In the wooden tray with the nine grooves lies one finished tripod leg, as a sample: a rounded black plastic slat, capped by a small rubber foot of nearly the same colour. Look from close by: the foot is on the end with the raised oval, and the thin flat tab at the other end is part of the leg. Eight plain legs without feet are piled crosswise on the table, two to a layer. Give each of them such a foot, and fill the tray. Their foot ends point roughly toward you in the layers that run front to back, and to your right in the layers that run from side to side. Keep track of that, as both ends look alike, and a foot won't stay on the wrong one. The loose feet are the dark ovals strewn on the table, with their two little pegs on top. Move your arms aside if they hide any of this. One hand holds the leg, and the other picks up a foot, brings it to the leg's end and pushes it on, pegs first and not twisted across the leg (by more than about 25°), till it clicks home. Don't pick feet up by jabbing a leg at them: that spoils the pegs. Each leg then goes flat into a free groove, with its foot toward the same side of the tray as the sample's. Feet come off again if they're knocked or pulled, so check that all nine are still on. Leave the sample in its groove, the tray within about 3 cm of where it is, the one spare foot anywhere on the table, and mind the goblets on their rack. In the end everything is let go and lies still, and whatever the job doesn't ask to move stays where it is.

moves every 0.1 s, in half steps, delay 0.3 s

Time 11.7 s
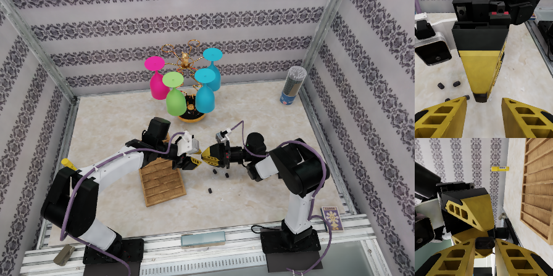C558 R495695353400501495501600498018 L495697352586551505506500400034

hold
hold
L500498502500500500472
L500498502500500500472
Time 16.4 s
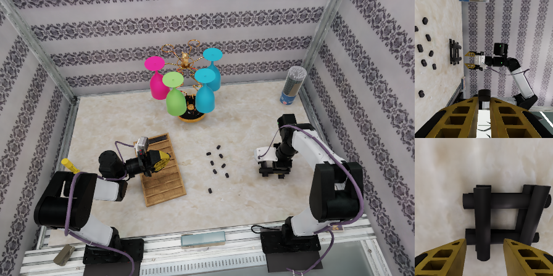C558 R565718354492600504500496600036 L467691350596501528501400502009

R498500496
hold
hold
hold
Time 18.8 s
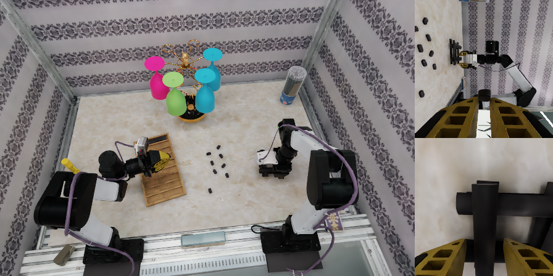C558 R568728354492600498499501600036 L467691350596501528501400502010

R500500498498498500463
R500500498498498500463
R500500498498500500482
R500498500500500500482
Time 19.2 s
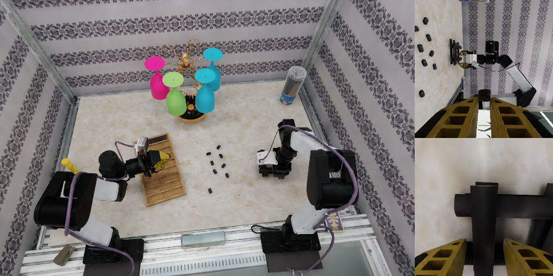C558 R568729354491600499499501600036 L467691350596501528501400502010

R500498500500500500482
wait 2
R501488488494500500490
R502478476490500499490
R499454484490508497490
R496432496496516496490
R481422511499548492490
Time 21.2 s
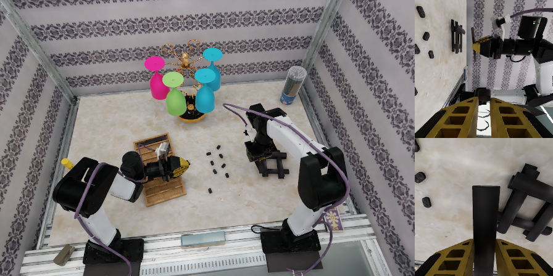C558 R545711358499600498598502519019 L487699346599504514503400507010

R456468519515652487490 L582508525508504495500
R471474516513622489490 L550506524
R485480511511596489490 L534506521
R502484506509562489490 L523508514
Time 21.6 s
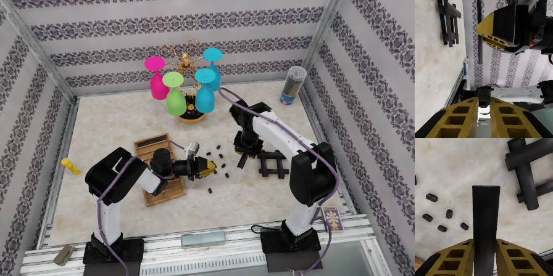C558 R535707360502600500586498449019 L509702345600503501503400503010

R508488505507538489490 L519510512
R510490505507520489490 L515514509
R510490507507512489490 L515514509
R510490507507506490490 L515512507
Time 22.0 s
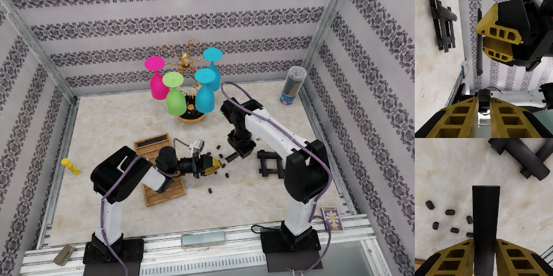C558 R530705362503600501557499418019 L512702347600502501502400501010

R510490507505504490490 L515510507
R508492505505504490490 L511508507
R506494504502502494490 L508502505
R504500500 L504500504
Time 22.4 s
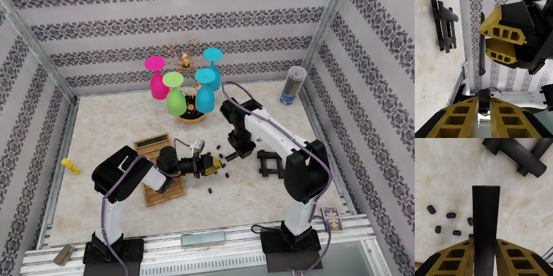C558 R531705362505600501552498414019 L513703348600502501502400502010

R504500500
hold
hold
hold
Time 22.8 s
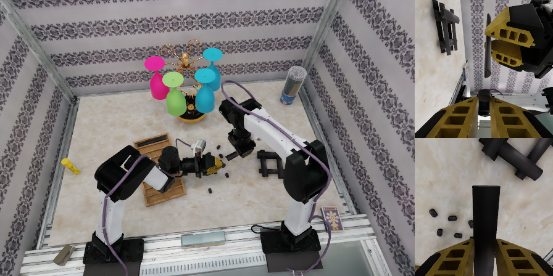C558 R531704362508600503551498414019 L514703348600502502502400502010

hold
R498500500
R496500498
R490500495500496500490
R487500493500494500490
R481502488500492500490
R477500488500490500490
R483502491500492500490
R489502493
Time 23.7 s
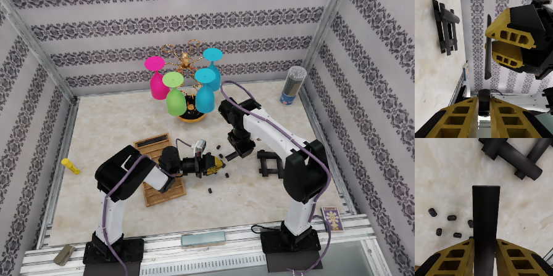C558 R531704362509600503552498414019 L514704348600502502502400502010

R492500495
R492500495
R492500495
R492500495
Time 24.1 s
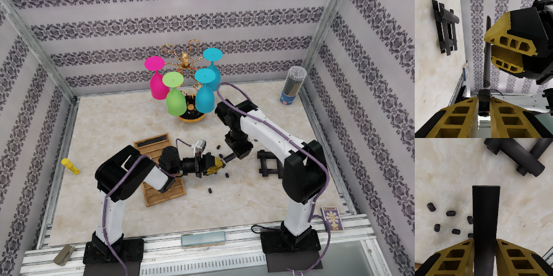C558 R529704361509600503554498416019 L514703348600502502502400502010

R492500495
R494500498
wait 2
R460502473489494517490 L503492518502490498500
R422502448477490534490 L507482539504480496500
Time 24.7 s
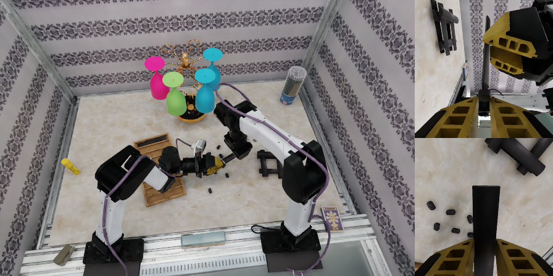C558 R528704360509600503555498416019 L514703348600502502502400502010

R392498423468486548490 L508472557507472492500
R363492399457482561490 L508464577509462491500
R367492401457484561490 L508464575509462491500
R369492403457484559490 L508464575509462491500
R369492403457484559490 L508464575509462491500
R369492403457484559490 L508464575509462491500
R413496437473488540490 L506476551506474494500
R456502468486494521490 L502490528502486498500
R473502482491496513490 L501494518502492498500
R490500493496498506490 L499498508500496500500
R489502491496498506490 L499498510
R487502491495498508490 L499498510
R487502491495498508490 L499498510
R487502491495498508490 L499498510
R487502491495498508490 L499498510
R487502491495498508490 L499498510
R487502491495498508490 L499498510
R487502491495498508490 L499498510
R489502491495498508490 L499498508
R489502491496498506490 L501498508
R489500491496498506490 L502498506
R489500491496498506490 L502498506
R489502493496498506490 L499498508
R489502493496500506490 L499498508
R489500493496500506490 L502498506
R489500493498500506490 L502498504
R489500493498500506490 L502498506
R489500493498500506490 L500498506
R489502491496500506490 L502498506500496500525
R489502493496500506490 L502498506500496500525
R494500494 L500498504500498500515
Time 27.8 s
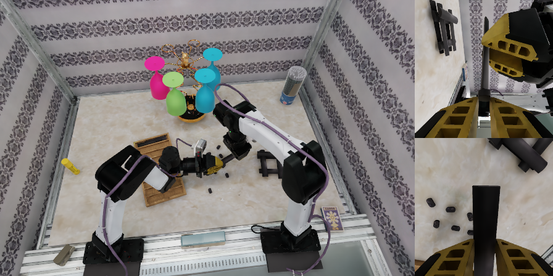C558 R527704360508600503555498417019 L514703348600501502501400501010

R521500512507502490490 L497506492
R532500521509504487490 L497508486498506502500
R533500519509504485490 L497506484498506502500
R535500519509502485490 L493506483500508502500
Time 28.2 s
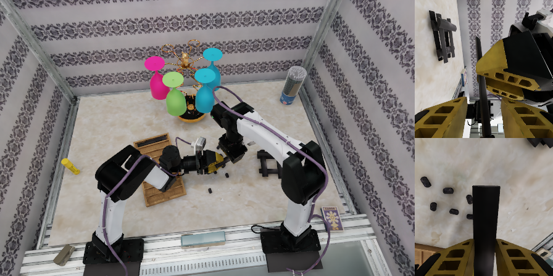C558 R521704356498600497557498418019 L515702351600501506501400500033

R535500519509502487490 L487504481500508500500
R537500515509500491490 L477508486498506502500
R539500509507496492490 L467512489496504504500
R518498501508474495490 L440514503499490508500
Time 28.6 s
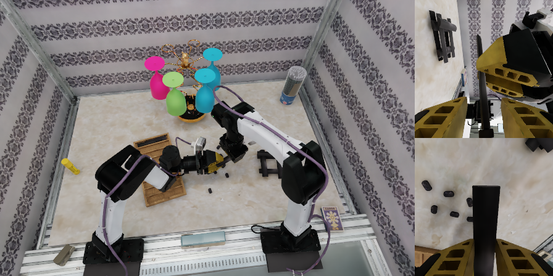C558 R523704357500600498557498418019 L515702351600501506501400500033

R492492499510452499490 L419514512503478514500
R451492488512416501490 L382506517520462526500
R418494477512386503490 L356492525539450535500
R394502470512366505490 L331488531552444550500
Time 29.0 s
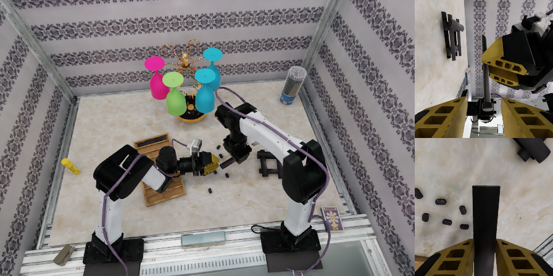C558 R526707356503600495560495420019 L509706351600505509505400504033

R386508473510358505490 L321498534557440563500
R383516479510356505490 L317502532554444574500
R379520480508356507490 L315512528548446584500
R377522476508354507490 L313512525541452595500
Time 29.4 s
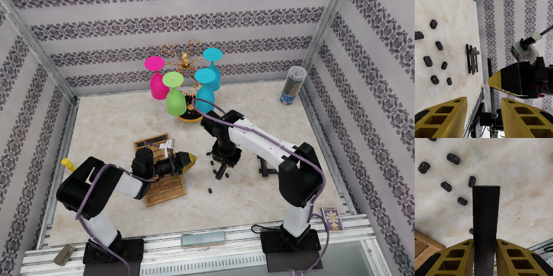C558 R514707349502600497593497463019 L486703355592517536522403489033

R375522476507352509490 L312516521532454601500
R374526472505352510490 L314510523522460608500
R376530470505350508490 L315488532517466610500
R376534468505350510490 L329466537514474607500
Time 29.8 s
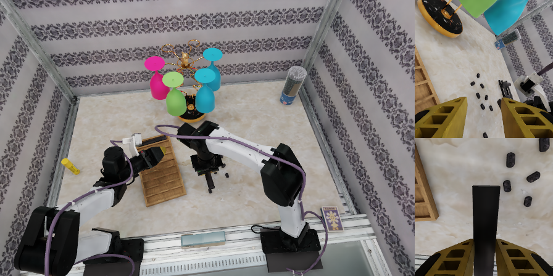C558 R497711343502600498594499534019 L456697362566530569561425475033

R376536466505350510490 L343458534510482603500
R380536467505356510490 L386468521504490581500
R384536469505362510490 L419478514499496560500
R412528477505390508490 L458496505497500536500
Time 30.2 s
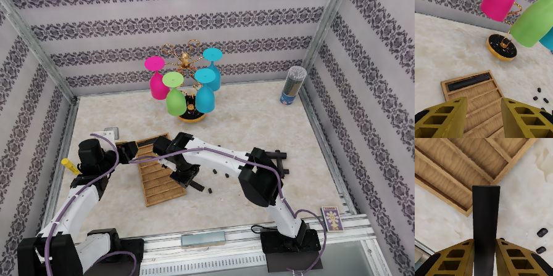C558 R479717337500600498546502589019 L427693369529546584594468485033

R439520481504416504490 L478498502498500520500
R471510490502450502490 L490492501501500510500
R484504495500472500490 L492486503
R492504495500484500490 L494486504
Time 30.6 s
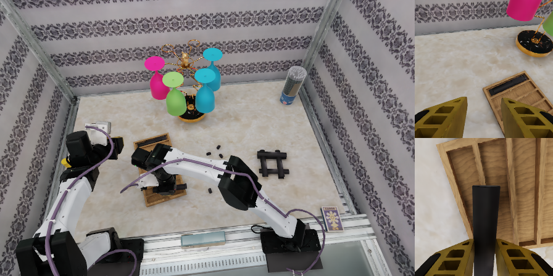C558 R462722332495600499485501599019 L415691371513552584599496487033

R492504495500490500490 L496484506
R492506495 L496484506
R492506495 L496486504
R492506495 L498490502
